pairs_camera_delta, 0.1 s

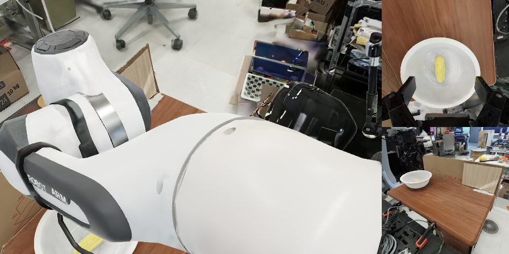R -161 125 735, 0 68 73, 69 53 -49, 88. Camera 790, 0 -68 -73

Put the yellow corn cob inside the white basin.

position x=-1 y=+0 z=+2 rotation rx=+0.3 ry=+0.2 rz=+0.0 grip=-1
